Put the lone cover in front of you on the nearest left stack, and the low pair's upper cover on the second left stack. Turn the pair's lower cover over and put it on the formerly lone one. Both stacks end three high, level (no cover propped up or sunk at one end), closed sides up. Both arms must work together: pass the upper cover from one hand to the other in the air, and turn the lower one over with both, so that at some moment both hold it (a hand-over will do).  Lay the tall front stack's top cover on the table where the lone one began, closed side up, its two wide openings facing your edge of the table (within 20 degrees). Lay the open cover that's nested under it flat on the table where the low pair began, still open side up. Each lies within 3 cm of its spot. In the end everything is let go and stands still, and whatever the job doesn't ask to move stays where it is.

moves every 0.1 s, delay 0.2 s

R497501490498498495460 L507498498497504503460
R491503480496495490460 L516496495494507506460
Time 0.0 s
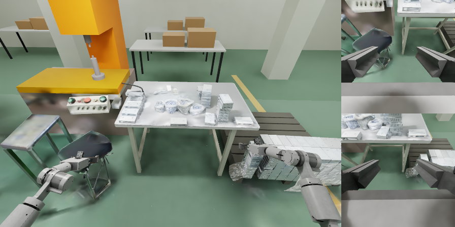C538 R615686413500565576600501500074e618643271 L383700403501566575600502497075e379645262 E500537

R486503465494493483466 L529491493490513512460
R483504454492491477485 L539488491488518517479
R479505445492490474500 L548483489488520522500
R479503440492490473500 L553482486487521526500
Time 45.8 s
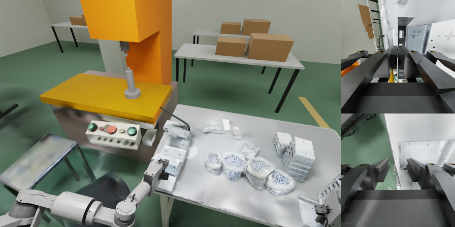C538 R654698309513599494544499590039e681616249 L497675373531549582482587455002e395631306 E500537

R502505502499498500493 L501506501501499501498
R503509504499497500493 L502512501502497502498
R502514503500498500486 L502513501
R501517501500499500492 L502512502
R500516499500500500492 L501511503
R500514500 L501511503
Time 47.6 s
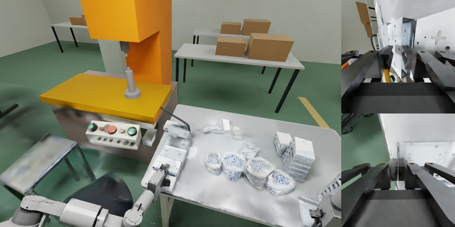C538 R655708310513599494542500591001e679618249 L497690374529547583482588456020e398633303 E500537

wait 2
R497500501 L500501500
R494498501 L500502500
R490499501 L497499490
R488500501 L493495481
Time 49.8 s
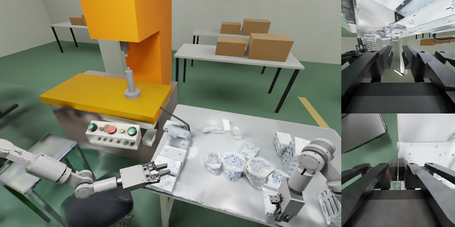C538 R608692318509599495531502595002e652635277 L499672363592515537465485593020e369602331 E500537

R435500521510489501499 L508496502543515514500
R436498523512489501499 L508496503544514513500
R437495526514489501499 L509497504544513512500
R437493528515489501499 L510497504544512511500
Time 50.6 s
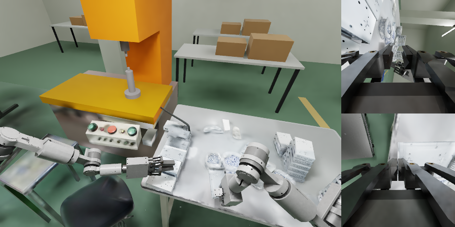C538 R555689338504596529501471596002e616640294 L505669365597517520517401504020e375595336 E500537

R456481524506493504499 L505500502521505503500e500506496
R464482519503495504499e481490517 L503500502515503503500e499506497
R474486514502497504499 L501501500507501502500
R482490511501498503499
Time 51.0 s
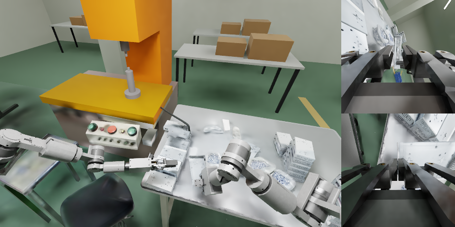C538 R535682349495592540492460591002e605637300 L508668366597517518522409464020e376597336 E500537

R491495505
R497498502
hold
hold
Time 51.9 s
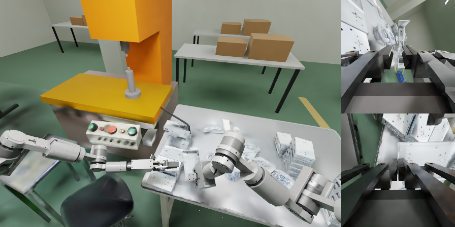C538 R529679352492591540492459591002e601635303 L510671366597517516522410462020e380598336 E500537

L517503502
L514502502500500500495
L511502502500500500495
L507501501500500500487
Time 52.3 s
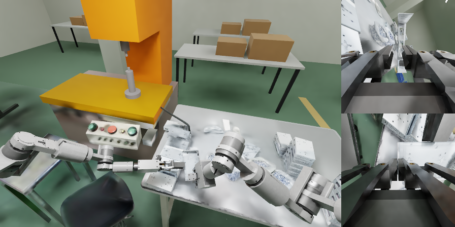C538 R529679352492591540492459591002e601635303 L517672366597517515522410462020e386600336 E500537

L505501500500500500491
L502501501500500500489
hold
hold
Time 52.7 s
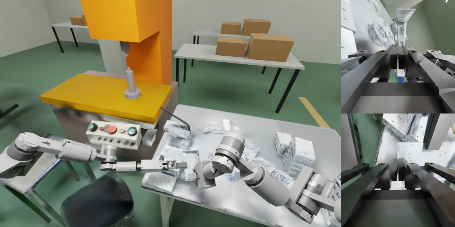C538 R529679352492591540492459591002e601635303 L520672367597517515522410462002e389600336 E500537

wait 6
R500500500500500500521
R500500500500500500521
R500500500500500500518
hold
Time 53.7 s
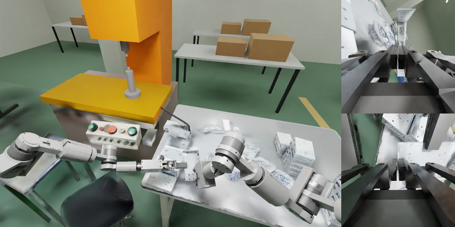C538 R529679352492591540492459591010e601635303 L520673367597518515522410462002e389601336 E500537

hold
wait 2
R501492496500500500509
R503484493500501500509
R511484496502507506507
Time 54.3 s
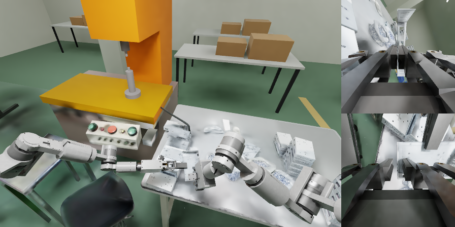C538 R530678352492591540492459591022e602635303 L520673367597518515522410462002e389601335 E500537

R519488500503512512500
R537506510507522519500
R550520520511531524500
R562522517514532518500 L498499498493499498498
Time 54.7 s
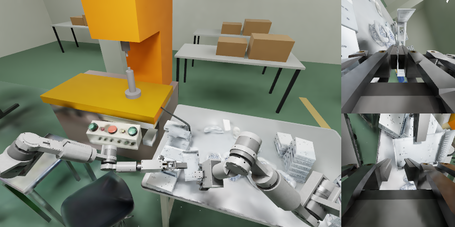C538 R534672352485587546511455589028e608638297 L520673367597518515522410462002e389601336 E500537

R564517513516532513500 L495498496486498496498
R565509506517531506500 L490497493476497493498
R567503500516529500500 L487497491468495491498
R565495495513528495500e485506451 L484497490464495490498
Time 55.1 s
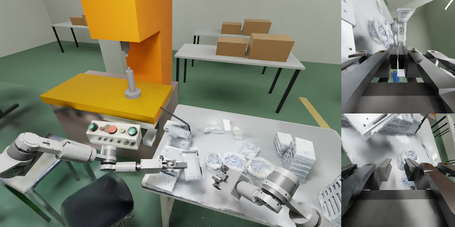C538 R560679359493571570561447559028e629645270 L519671366598515514518404477002e389601335 E500537

R564491491510527491500e473506462 L483496490461495488498
R562488486506527490500 L483496491460494487498
R561484485503527489500 L483497490461494487498
R560483484499527489500 L483498491461494485498
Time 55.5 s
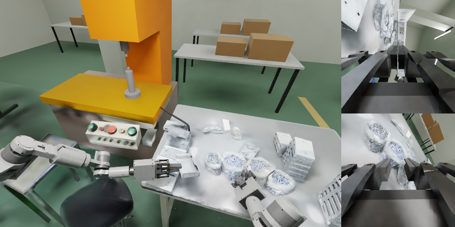C538 R588676357529556578572434520028e624648253 L513669362599507515502406533002e384603333 E500537

R559482483497526490500 L484498491461493484498
R559481482495526491500 L484499491462493483498
R559481482493526491500e478499522 L485499492463492482498
R559482482491525493500e483498528 L485500492464492481498
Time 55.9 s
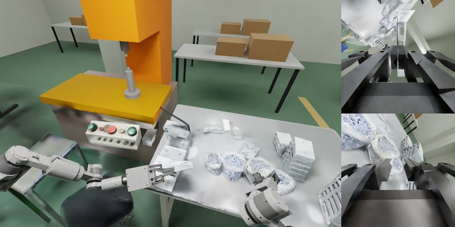C538 R614669350565549558563423495028e613648255 L506669358597496523479443579002e380610328 E500537

R558483481489525494500 L485501492463491480498
R559483481488525496500 L486502493464490479498
R559482482487525497500 L487503493465490477498
R556484482487523499500 L487504493467489476498e500530462
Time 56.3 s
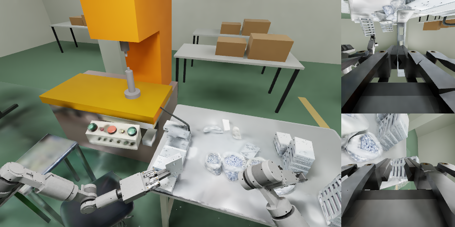C538 R639662341585548522551415486028e608647268 L499668356590486541459501591002e377620318 E500537

R553486483488521500500 L487505493467487476498e500529460
R544494487492515501500 L487507493468486475498
R536500490495510501500e511497508 L488507493469485474498
R526504492497505500500e505500498 L489508493470484473498
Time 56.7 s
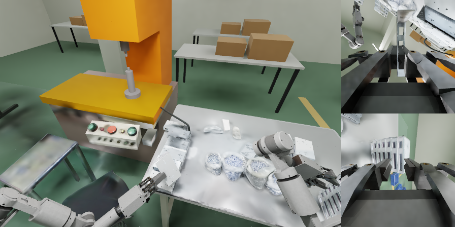C538 R662656334587547485546412487028e613644283 L493670354575481563457559568002e377631304 E500537

R518506495 L490508493471483473498
R509504497 L491509493473483474498
R503501499 L491510494475483475498
L495515498483487482498
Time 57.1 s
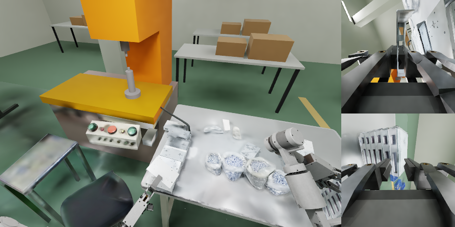C538 R672657331586547478545412488028e616643284 L489673351551489585477594526002e383640288 E500537

L498519501489491489498
L500518503495496495498
L501516504498498498498
L501509503
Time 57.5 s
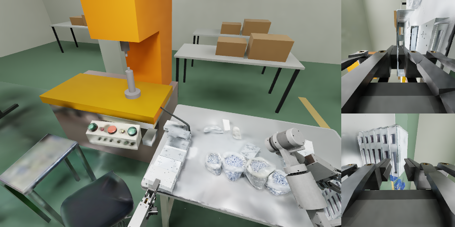C538 R672657330586547477545412488028e617643284 L487679350534500594498600501002e392644278 E500537

L502502500
hold
hold
hold
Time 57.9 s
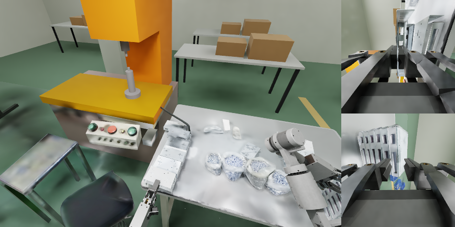C538 R672657330586547477545412488028e617643283 L487683351533500594499600500002e394644277 E500537

hold
R510504500500498501500 L499504502
R519507499500496501500 L498507504499501500498
R518507497 L499509503
R513506497 L500509503
R509504498 L501508502
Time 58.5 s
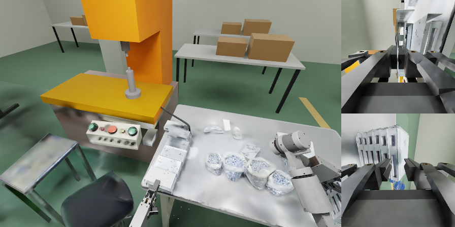C538 R677659330586547480546412489028e620644281 L487684352533501594500600499002e394644277 E500537

R507502499 L502507502
R506501498 L501507502
R505500498 L501506502
R503498499499500499500 L501505501
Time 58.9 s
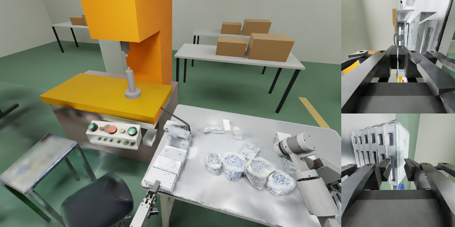C538 R681661330586547480546412490028e622644279 L487688353534501594499600499002e396644277 E500537

R502497499 L501504501
R502496500499500497500 L501504501
R502496500499500495500 L501503501
R501497499499500495500 L500502501
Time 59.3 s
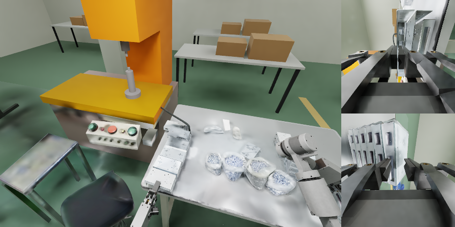C538 R682660329586546480545411490028e623644278 L487690354534501594499600499002e397644277 E500537

R501496499499500495500 L500502500
R500497500500500497472
R499499500500500499472
R499500500500500500482
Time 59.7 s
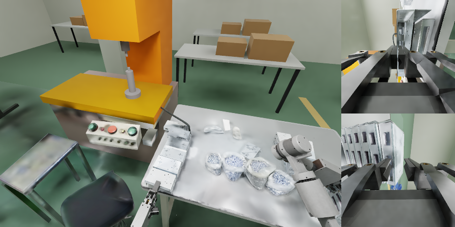C538 R683658329589540479539408491023e623644278 L487690354533501594499600499002e398644276 E500537

R499500500500500500494
R499500500500500500494
R500500500500500500494
hold
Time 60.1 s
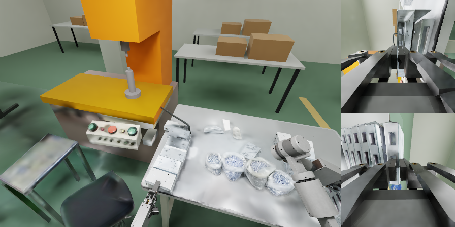C538 R683658329590539479538408491007e623644278 L487690354533501594499600499002e398644276 E500537

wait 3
R499496500 L500500500500500500520
R499492500 L500500500500500500520
R498487500 L500500500500500500517
R497483501
R496479501 L496500490
R496477501 L493499480
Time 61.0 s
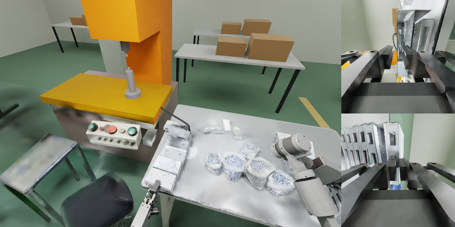C538 R681654329589539479539408492007e623644280 L487690354533501594499600499020e398644276 E500537

R487484503499495496494 L489498470
R478493505498489491494 L487495465
R464505506496479486494 L490495471
R454512507494472483494 L493495480
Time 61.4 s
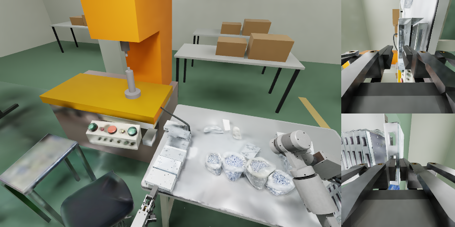C538 R677646330592535484535406495007e623644280 L484689345533501594500600499020e395645273 E500537

R446518505493469485494 L496497490
R443520505493468488494 L498499497
R443525503494469493494
R444528501495470497494
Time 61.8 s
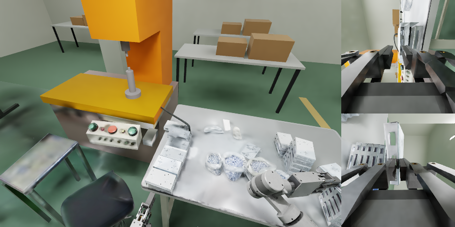C538 R657651334597514521512401511007e621648259 L482688338533501594500600499020e391645269 E500537

R445531498494472501494
R447532497494474504494e512493462
R447533495495476507494e513492467
R447535492494477508494
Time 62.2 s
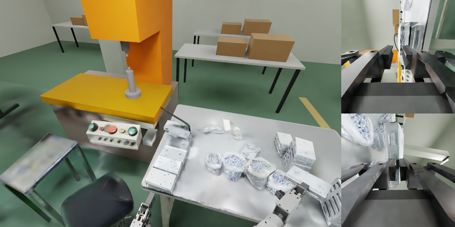C538 R634663335580515559502402522007e626646241 L481688338533501594500600499020e391645269 E500537

R448534491494478509494
R449534490494479511494
R452532489494481511494
R456529489495483510494
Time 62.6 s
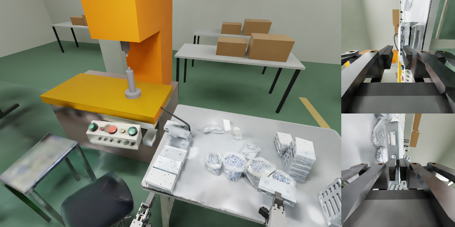C538 R611677332553529580506405531007e632643231 L481688338533501594500600499020e391645269 E500537

R467526492496488507494
R478525494497492505494
R487520497499495503494
R494516499499497501494
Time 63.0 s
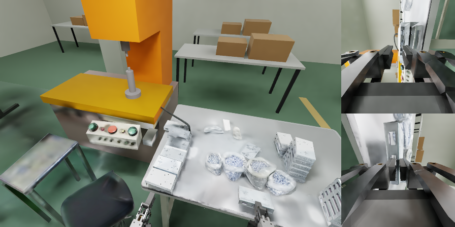C538 R594689328530540586511409539007e638641229 L481688338533501594500600499020e391645269 E500537

R498508499e498499496
Re498499495
hold
hold
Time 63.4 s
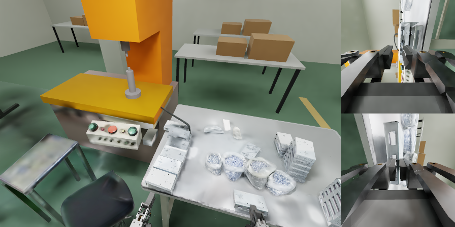C538 R591695328526542587511409540007e639641229 L481688338533501594500600499020e391645269 E500537

hold
R500505502501501501494
R500510504
R500512503
R500511501
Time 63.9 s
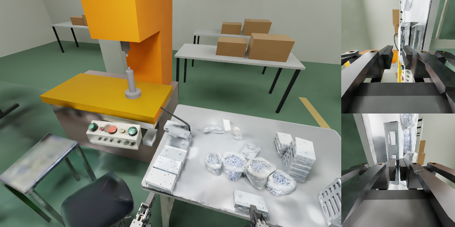C538 R591696328526541587512409540007e638641229 L481688338533501594500600499020e391645269 E500537

R500509500
R500506500
R500504500500500500514
R500503500
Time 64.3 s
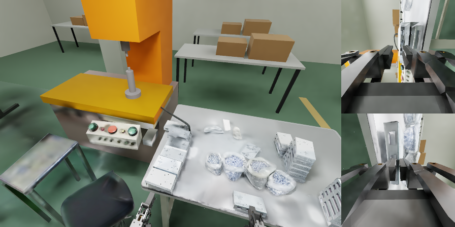C538 R592700329527541587513409539007e638642230 L481688338533501594500600499020e391645269 E500537

R500504500499500500508
R499506499
R500508499
R500508499
